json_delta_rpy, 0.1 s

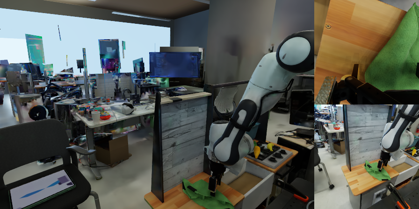R 563 -22 28, -3 1 -100, -40 92 2, 85. Camera 115 603 636, 81 -53 -25, -54 -84 0

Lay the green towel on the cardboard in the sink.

{"arm": {"position": {"x": 0.1, "y": 0.1, "z": -2.6}}}
